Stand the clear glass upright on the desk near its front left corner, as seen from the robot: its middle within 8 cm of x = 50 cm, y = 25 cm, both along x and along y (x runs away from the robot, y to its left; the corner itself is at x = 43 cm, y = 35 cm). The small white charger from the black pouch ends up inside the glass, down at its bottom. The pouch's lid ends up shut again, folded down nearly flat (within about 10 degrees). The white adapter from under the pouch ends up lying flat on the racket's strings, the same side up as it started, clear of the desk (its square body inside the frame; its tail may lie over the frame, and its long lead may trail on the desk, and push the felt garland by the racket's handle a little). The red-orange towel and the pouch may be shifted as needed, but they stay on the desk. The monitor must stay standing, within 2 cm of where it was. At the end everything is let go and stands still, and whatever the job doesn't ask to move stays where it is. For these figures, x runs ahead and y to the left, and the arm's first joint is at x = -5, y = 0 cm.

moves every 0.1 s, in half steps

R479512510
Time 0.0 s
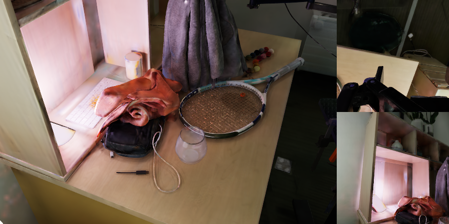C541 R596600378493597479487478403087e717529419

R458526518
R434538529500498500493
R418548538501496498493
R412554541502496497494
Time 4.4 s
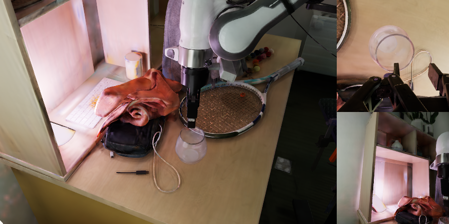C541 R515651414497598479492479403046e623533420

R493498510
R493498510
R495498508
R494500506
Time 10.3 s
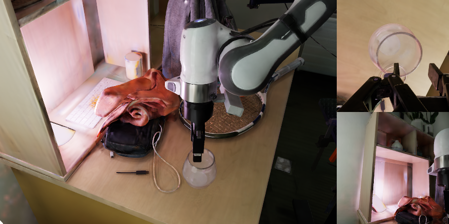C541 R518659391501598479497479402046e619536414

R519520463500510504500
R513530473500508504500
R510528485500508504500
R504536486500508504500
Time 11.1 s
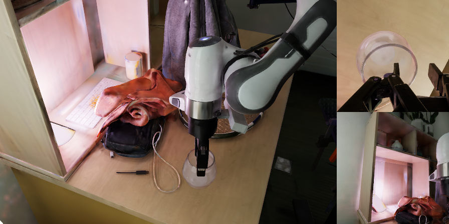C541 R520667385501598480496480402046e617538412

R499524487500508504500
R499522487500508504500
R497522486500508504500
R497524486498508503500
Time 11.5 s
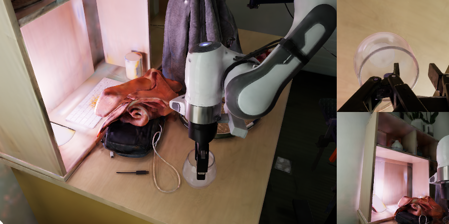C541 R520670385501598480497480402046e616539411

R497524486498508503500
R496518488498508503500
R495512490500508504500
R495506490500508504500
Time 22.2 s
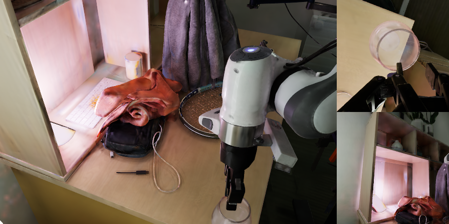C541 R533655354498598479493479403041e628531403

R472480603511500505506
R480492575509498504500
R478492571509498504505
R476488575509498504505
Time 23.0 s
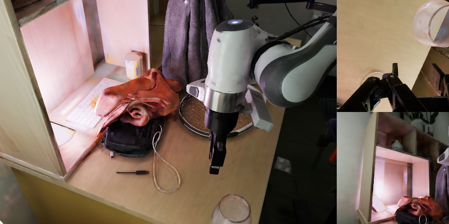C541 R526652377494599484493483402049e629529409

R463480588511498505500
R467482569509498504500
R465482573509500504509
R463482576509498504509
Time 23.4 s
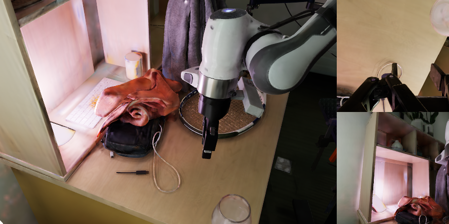C541 R522650388492599486493486401055e629529411

R459480586509498504507
R464484570509498504500
R462484573509500504504
R460486577509498504500
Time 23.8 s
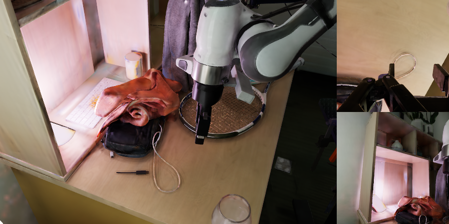C541 R519648397491599488493487401058e629529413

R455484585511498502505
R460488569511498502500
R458490573511500502505
R453494577511498502505
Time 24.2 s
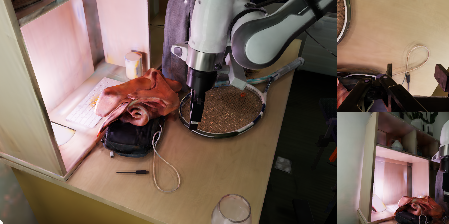C541 R515645409489599491493490401065e628529416

R449494586512498503500
R454498571511498502500
R454496575511500502500
R452494578511498502500
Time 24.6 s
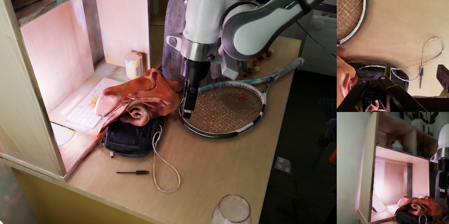C541 R511644420487599493493492401068e627530418

R447492590511498502500
R453494572511498502500
R451496576511500502509
R451496580511500502509
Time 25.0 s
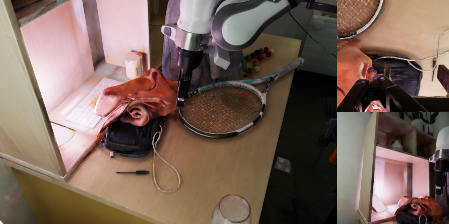C541 R507642429486599495493494400069e625532420

R447492590512498503507
R454496575511498502500
R453494577511498502504
R451494580511498502500
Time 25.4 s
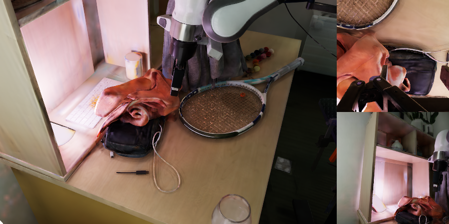C541 R503641441484599497493496400078e622534423

R446492591512498503500
R452494574511500502500
R454496575512500500500
R454496571512500500500
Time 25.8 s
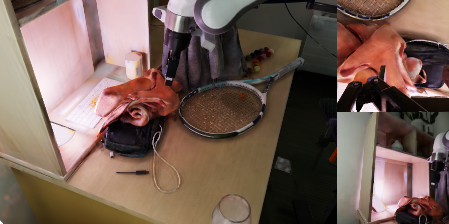C541 R498639452482598500493498400081e620536426

R454496568512498500500
R457496563511498502500
R463498554509498501500
R465500547509498501506
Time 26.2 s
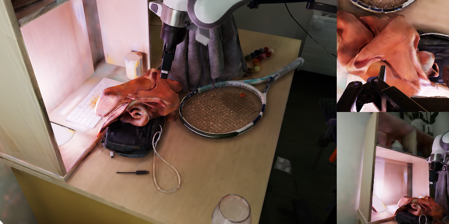C541 R495638458481598501493500400081e617538428

R470500540510500499506
R470500535510500499506
R472500532510500499500
R472500532507498500500
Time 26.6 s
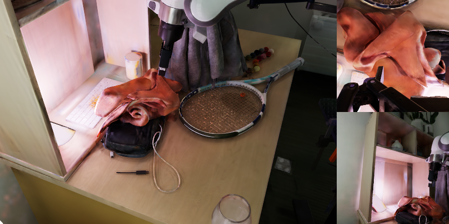C541 R493638462480598502493501400087e616540429

R474500533507498500500
R476500534507498500500
R478500526507500500500
R479502518507500500500
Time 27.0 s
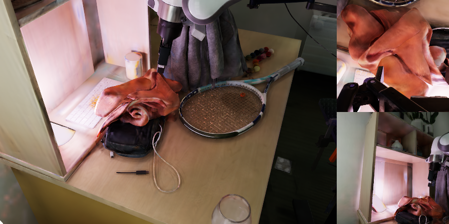C541 R493637465480598503493501400087e615541430

R481502511507500500500
R481502511507500500500
R481502511507500500500
R481502511507500500500
R485502509506500499500
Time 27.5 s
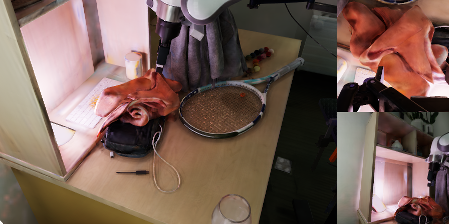C541 R491637466480598504494503400087e614542430

R488504507
R495502504
hold
hold
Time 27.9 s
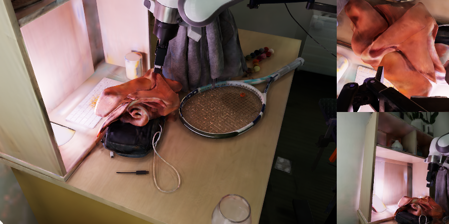C541 R490638467480598505494504400087e613543430

R503496499
R503498499
hold
hold
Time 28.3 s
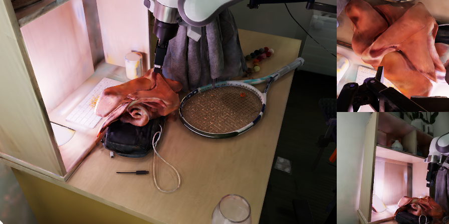C541 R490638467480598506493504400087e613544430

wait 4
R496522500
R487544501
R477570502
R466590504
R461574506
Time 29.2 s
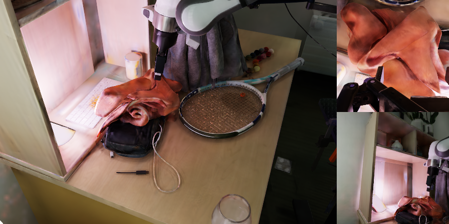C541 R490646467483598505493504400087e610547430

R453578506
R449574505500500507500
R452558505500500507500
R455556504500500507500
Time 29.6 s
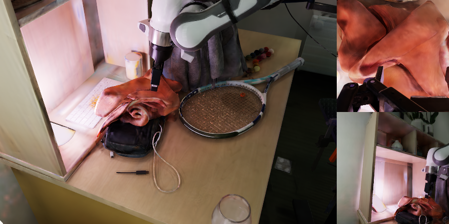C541 R487657468484598506493505400087e605554431

R457550503498500506500
R463536502497500508500
R465534503497500508500
R467530503497502508500
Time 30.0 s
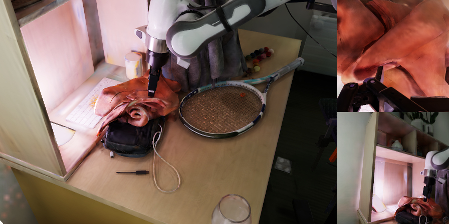C541 R484661468484598507494506400087e602558431

R472536503497502508500
R476536501497502508500
R477540502497500508500
R477542502496500507500
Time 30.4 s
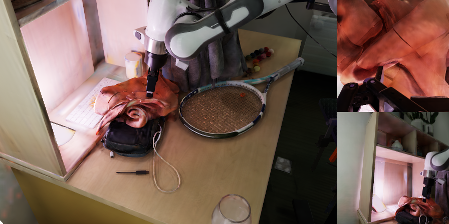C541 R483663468483598507494506400087e602560431

R478546500497500505500
R480548501497500505500
R480546501496500507500
R483540501496502507500
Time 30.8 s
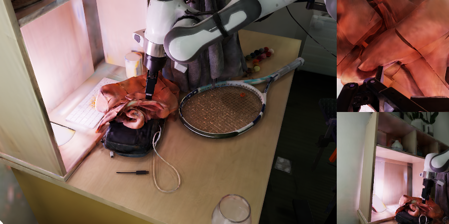C541 R482665469483598507494506400087e601562432

R483536501497502505500
R486534500497502505500
R487534499497500505500
R487532499497500505500
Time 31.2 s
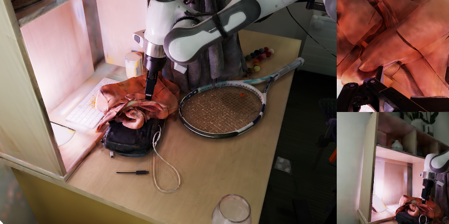C541 R482665469482598508493506400087e601562432

R487532499497500505500
R487530499495500504500
R489526498
R491520499
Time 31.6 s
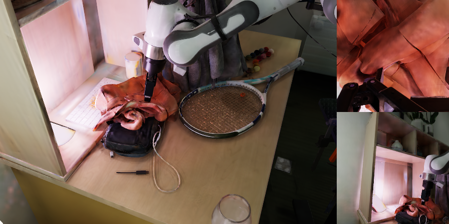C541 R481667469482598507493506400087e600563432

R493516500
R494512498
R496510500
R496508500
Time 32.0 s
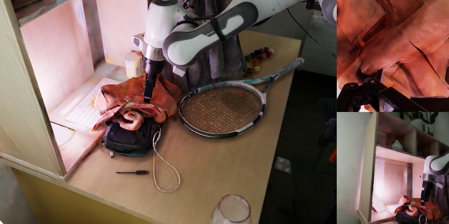C541 R481668469481598506493505400087e600564433

R498508499
R498508499
R498508499
R498508499
R498508499
R498508499
R498508499
R498508499
R498508499
R498508499499500502460
R498508499499500502460
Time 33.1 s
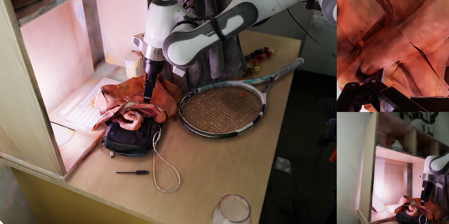C541 R480668468481598506493505400080e600564433

R498508499499500502460
R500508504499500502460
R500506504499500502460
R503506499498500499460
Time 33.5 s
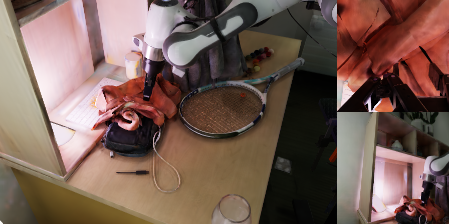C541 R480669469480598507492505400042e600565433

R503504495498498499460
R503502492498498499463
R500496496500498500472
R501492498500498500481
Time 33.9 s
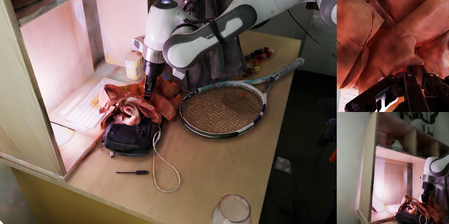C541 R480671469481598506492504400011e599565433

R500490500500498500490
R500490500500498500490
R500490500500498500490
R500490500
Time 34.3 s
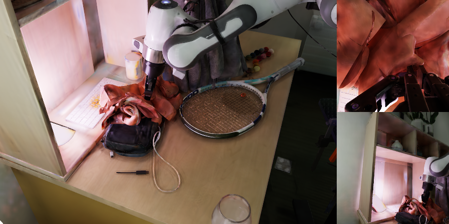C541 R480671468481598506493504400011e599565433

R502490501
R502490501
R502490501
R502492501
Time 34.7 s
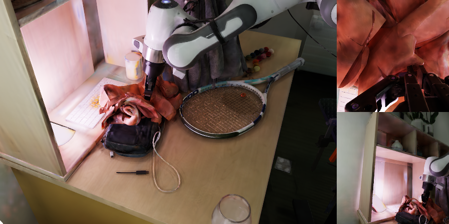C541 R480670468480598505494504400011e599565433

R502492501
R502494501
R503496502
R503498502
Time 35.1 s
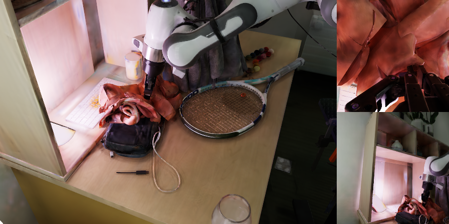C541 R480670468480598505493504400011e599565433

hold
hold
hold
hold
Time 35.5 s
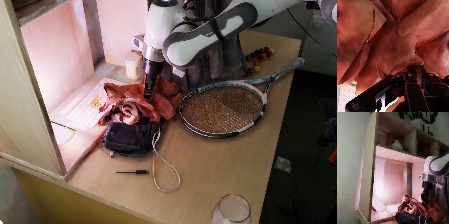C541 R480669468480598505493504400011e599565433

hold
hold
R502490501
R502480501
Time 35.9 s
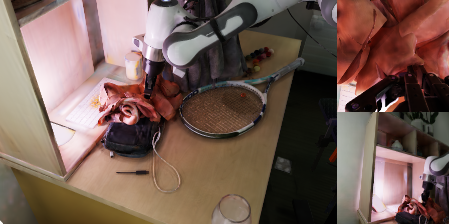C541 R480669469481598505493504400010e600565433

R502472501
R500466500
R499464497
R499464497
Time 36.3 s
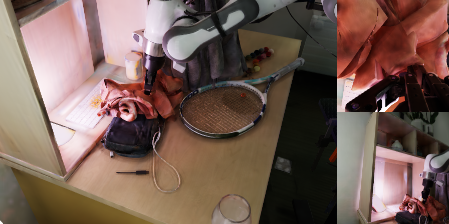C541 R480665469481598505493504400010e601563433

R500460496
R500458496
R504436493
R508416491
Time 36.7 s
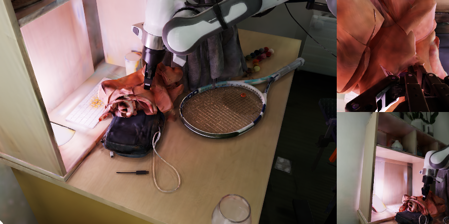C541 R480660469481598505493504400010e602560433

R514390490
R518374488
R524368485
R528368482
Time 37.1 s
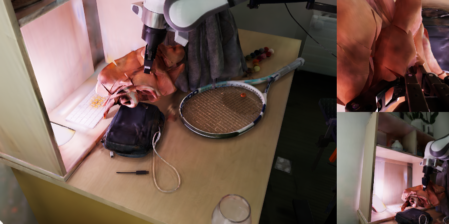C541 R481642468480598504493503400010e606553432

R543378473
R553388465
R567412455504498498491
R576434449503496495491
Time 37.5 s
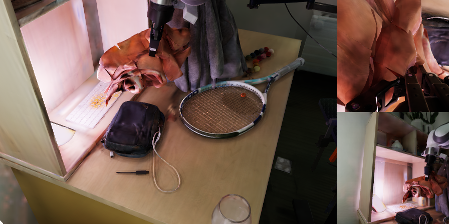C541 R486624464480598503495503400010e613543429

R580450447503494495491
R583468444503494495491
R587480442503492495491
R588486440505492496491
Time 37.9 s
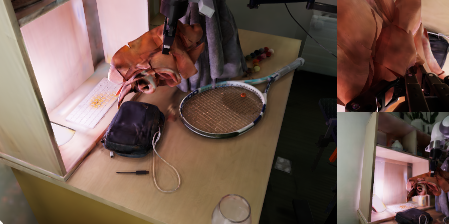C541 R498618455484599502499502400010e623533426

R588490438505490496491
R586490437504490498491
R583490437503490499491
R582490436504490500491
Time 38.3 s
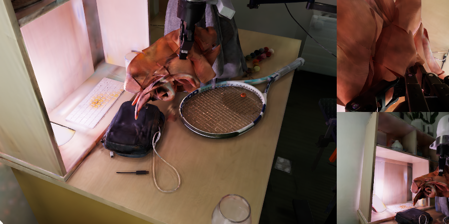C541 R510617446488599501504501400010e633527423

R582490436503490502491
R578490438505490503491
R576490437505490503491
R575490439505492503491
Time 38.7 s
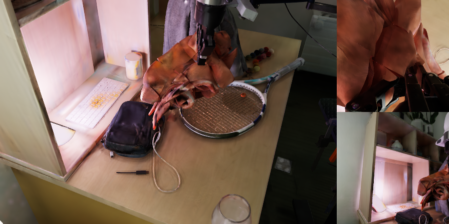C541 R523616437491600499510500400010e643522421

R572490440505492503491
R572490440507492504491
R575490439507492504491
R574490441505494503491
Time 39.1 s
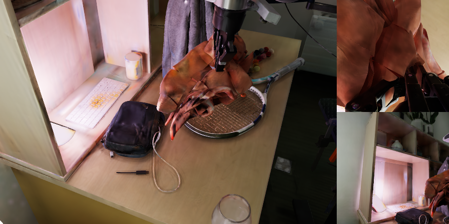C541 R534615428494600499515500401010e653518419

R575490439504494505491
R575488439505494503491
R574488441505494503491
R574498441505492503491
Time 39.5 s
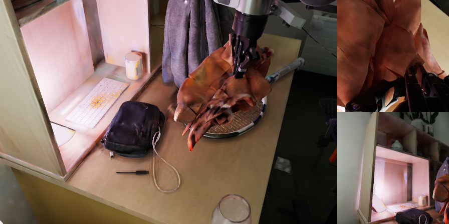C541 R545615419495600498520499402010e663517418

R574510441504492500491
R570516443504492500491
R556538450504494500491
R542558458
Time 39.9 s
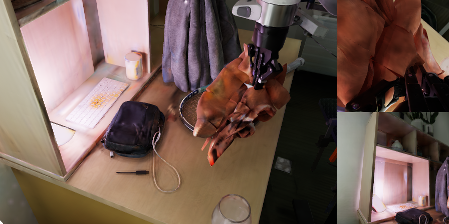C541 R556619411498600499526499403010e671516417

R523556467503502507491
R505568477502502508491
R492576483502504508491
R485568486502504508491
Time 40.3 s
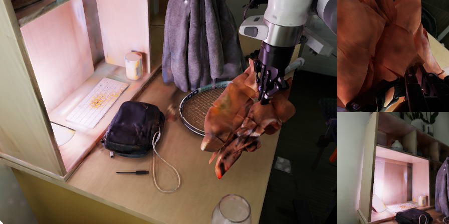C541 R560627409498600499526499404010e671516417

R478578483502504508491
R473586483502502508491
R473576483503502507491
R470580480503502507491
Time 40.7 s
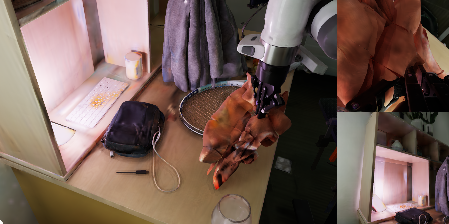C541 R560640408498600499526499403010e664517417

R465584480503502507491
R460588477503502507491
R459590476503502507491
R464568479503502507491
